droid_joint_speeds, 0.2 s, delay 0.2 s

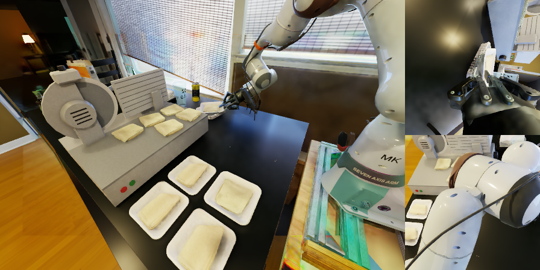R joints -31 43 -6 -105 87 123 -49, 624 -260 54, 67 50 -55, 45 31 83, 17. Camera 198 494 473, 50 -63 -59, -80 -60 -4

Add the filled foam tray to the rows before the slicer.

[0.00, 0.00, 0.00, -0.01, 0.01, 0.00, 0.00, 0.81]
